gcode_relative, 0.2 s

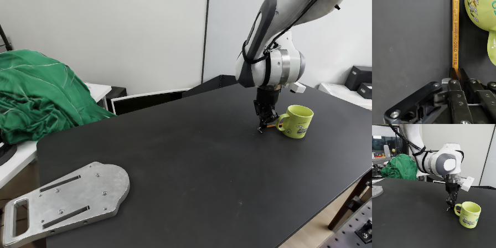R 537 -256 18, -3 -13 -99, -95 30 -1, 7. Camera 130 377 479, 69 -46 -56, -54 -84 3

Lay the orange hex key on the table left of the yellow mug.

G91 G1 X2.8 Y2.6 Z12.2 A0.0 B0.0 C0.0 S0.2
